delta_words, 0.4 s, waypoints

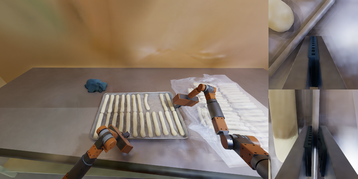R 357 687 624, -20 93 30, 98 21 0, 6. L -51 701 336, 32 91 27, 66 -1 -75, 0. Base. Camera 730, 0 63 78, 100 0 0

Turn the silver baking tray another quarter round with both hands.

R right 1 up 1 near 23 tipnear 1 cw 5 close 6 L left 20 down 2 away 12 ccw 3 B500500500
